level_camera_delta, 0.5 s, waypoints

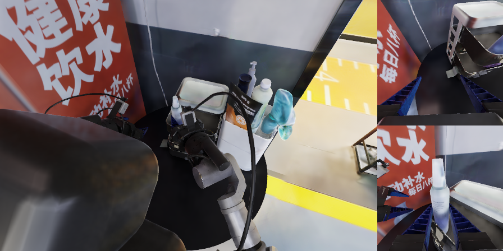R -44 583 483, -46 12 88, 89 1 46, 39. L -221 656 501, 39 58 71, 87 0 -49, 103. Camera 895, 0 80 60, 100 0 0

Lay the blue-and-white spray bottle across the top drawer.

R512481510494494484476
